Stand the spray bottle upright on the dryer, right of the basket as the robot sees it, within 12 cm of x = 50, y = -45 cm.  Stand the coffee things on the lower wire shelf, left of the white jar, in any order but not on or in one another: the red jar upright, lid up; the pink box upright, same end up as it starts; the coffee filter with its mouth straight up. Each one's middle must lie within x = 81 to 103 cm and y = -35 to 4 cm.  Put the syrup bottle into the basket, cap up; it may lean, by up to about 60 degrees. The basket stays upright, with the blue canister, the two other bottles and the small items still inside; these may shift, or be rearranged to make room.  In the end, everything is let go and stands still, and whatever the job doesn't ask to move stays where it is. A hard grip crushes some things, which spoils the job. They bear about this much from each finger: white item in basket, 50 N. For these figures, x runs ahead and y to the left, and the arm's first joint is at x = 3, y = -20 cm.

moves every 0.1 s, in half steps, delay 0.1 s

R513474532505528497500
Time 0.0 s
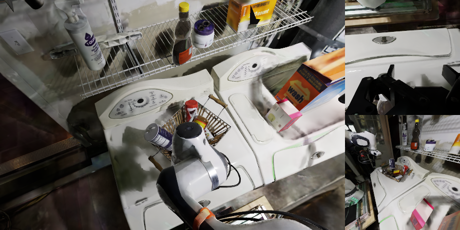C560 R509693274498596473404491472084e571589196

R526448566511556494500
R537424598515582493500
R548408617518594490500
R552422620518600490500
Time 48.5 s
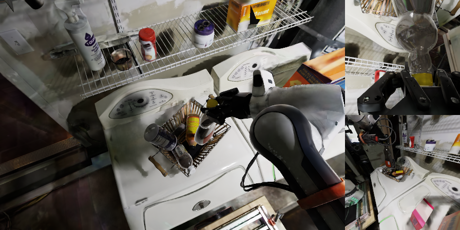C560 R528635328437567540444498417033e579596184

R507568474507494505490
R500528480508494507490
R493498485508494509490
R491484486508494510490
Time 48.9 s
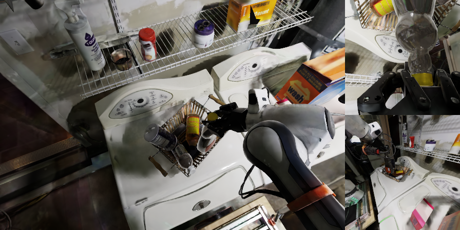C560 R530648326439568540444499417033e580597182

R491484486508494510490
R491486486508494509490
R493490487506496507490
R496494491503498505490
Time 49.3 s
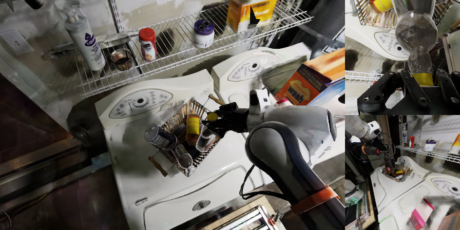C560 R529646325436565541446499416033e582598181

R497498495
hold
hold
hold
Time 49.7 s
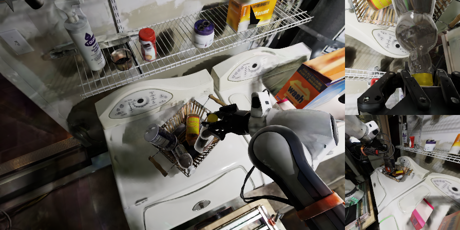C560 R529646324435564541446499416033e583599179

hold
hold
hold
hold
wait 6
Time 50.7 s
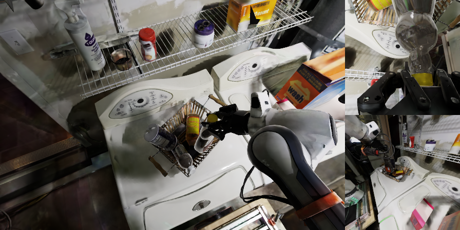C560 R529646324435564541446499416033e583599180

R500496502
R500496502
hold
hold
hold
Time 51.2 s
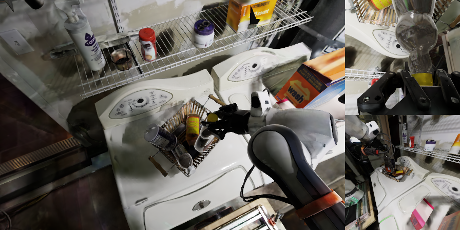C560 R529646325435564541446499416033e583599180

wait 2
R500528498
R502556498
R502582498
R503598497
R502594498
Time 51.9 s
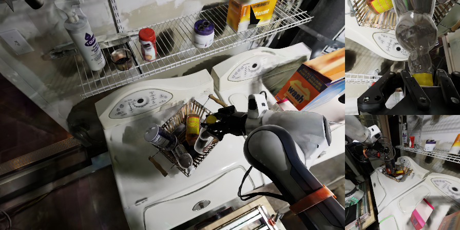C560 R529654325436565541446499416033e583598182

R497582497
R494564499
R490552502
R490542502
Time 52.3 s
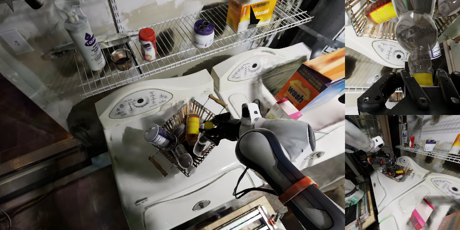C560 R529663326436565541446499416033e584596186

R490540502
R494538499
R495540497
R496540493
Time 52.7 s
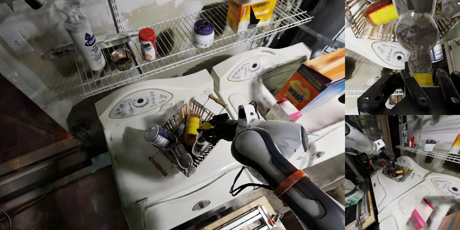C560 R528668328436565541446499416033e586595189

R498538492
R498532490e505500505
R500524490e504500501
R499520488
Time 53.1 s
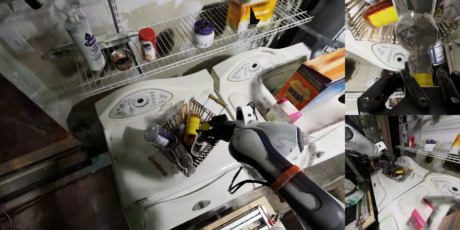C560 R527670328435564541446499416033e586594191

R501518487
R501518487
R501516487
R501516487
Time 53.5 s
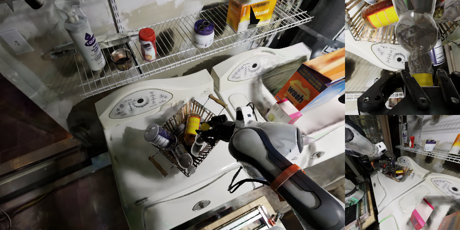C560 R527671328435564541446499416033e586594192

R501514487
R502512489
R500508490
R500506492
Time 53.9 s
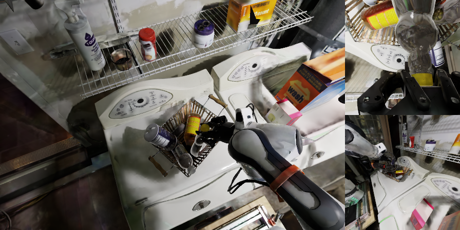C560 R527672327435564541446500416033e586594191

R501506494
R499506496
R499506496
R498506498
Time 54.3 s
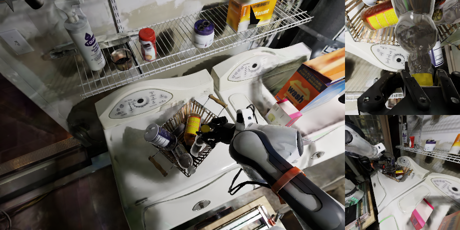C560 R527672327435564542446500416033e586595191

R498506498
R498506498
R500502500498498498537
R502498502498498498537
R502498502498498498537
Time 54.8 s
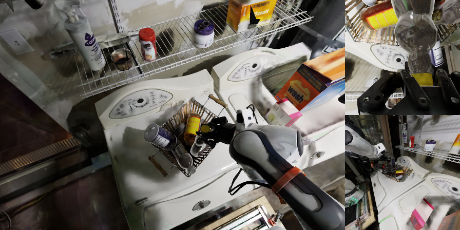C560 R527672326435564541446499416041e587595191

R503494503500498498529
R502488508500500500520
R502484510500500500511
R503484512
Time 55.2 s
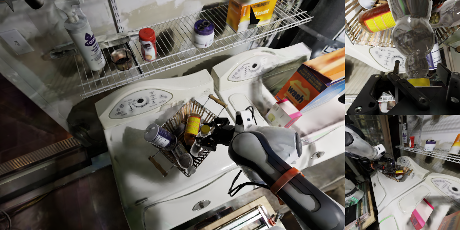C560 R527674326435564540446499416069e587595191

R503484512
R503484512
R502484510
R502488508
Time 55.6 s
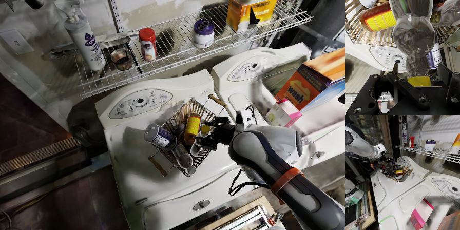C560 R527673326435564541447500415070e587595191

R503494505
R503500503
R502504502
R502504500
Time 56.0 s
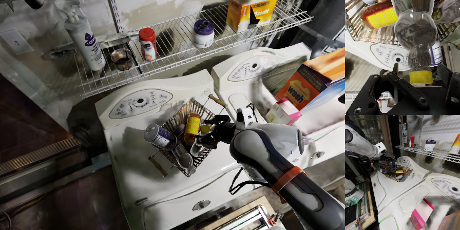C560 R527671327435564541447499415070e586595191

hold
hold
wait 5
R514484489
R530468479
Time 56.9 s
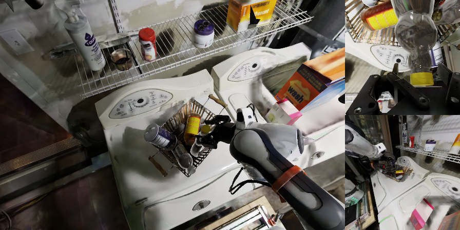C560 R528672327435564540446499416070e586595190

R545442470
R550420465
R548398459505500503513
R548382457505500503513
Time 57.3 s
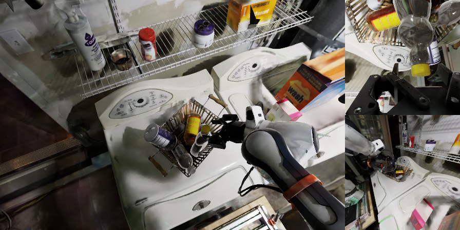C560 R535665324435566539447498415071e584597184

R578426475507508505512
R609474495510516506500
R635522510510520508500
R645548518510518510500
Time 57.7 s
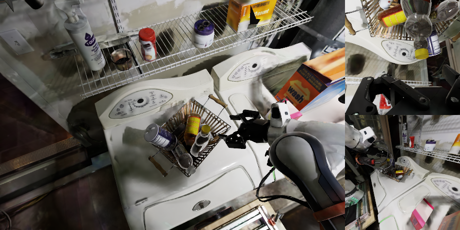C560 R548654322437563545442500419083e581602175

R648558521514518509500
R649560527514518507500
R652560531515520505500
R653556535515520505500
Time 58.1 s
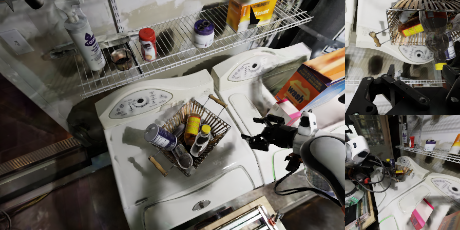C560 R572661324439558554433499426083e583602175

R655554538515522505500
R655552544515522505500
R654550549516522507500
R652552551513520505500
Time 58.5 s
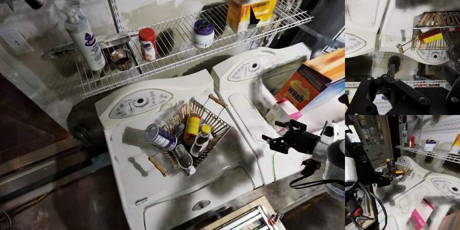C560 R596669326444552565424500435083e588601179

R654552551513520505500
R656552552513522505500e586514567
R658552552513522503500e591526560
R656552552515522505500
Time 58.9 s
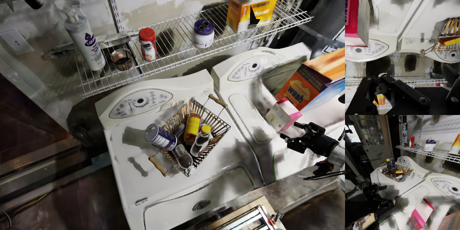C560 R623678331451546574417499445083e599603188

R652550549515522505500
R645546549515522505500
R618536544515518505500
R593528541515514505500
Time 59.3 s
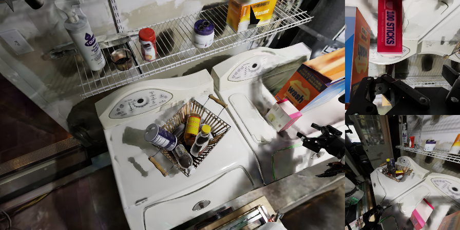C560 R646685334458542581411499454083e610608194

R553518536513510503500
R525512531511506502500
R506508527508502500500
R499506525506502499500
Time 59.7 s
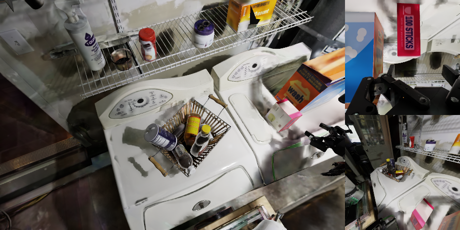C560 R653686336460539583410498457083e615611195

R499508523506502499500
R496510521
R497510517
R499506513
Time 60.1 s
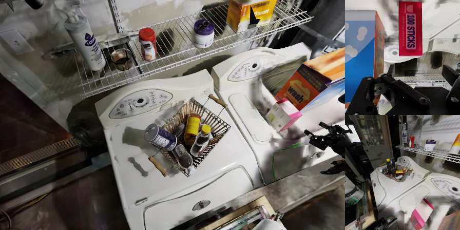C560 R653687338461538584409499458083e616612196

R499502506
hold
R502498498
hold
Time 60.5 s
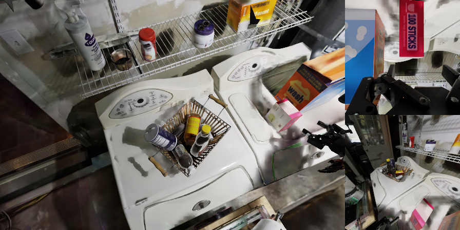C560 R652687339461537584409500458083e617613196

hold
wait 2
R489518525
R477536554
R465550577
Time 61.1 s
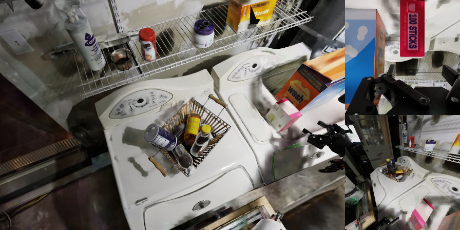C560 R652688341462537585409500459083e619614198

R460556590
R464552588
R472544580
R480536568
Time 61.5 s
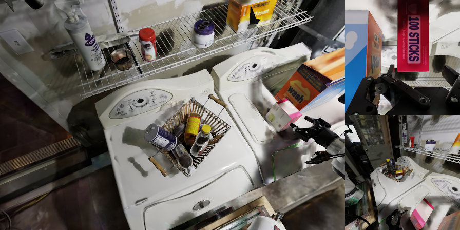C560 R645697353461538584409500458083e625619206

R482530561
R493520542
R498510527
R505502515
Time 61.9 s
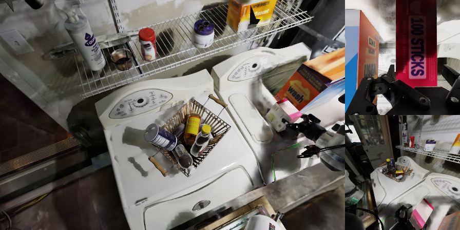C560 R642701359461538584409499458083e628623211

R508498509
R506498507
R503500505
R499500506
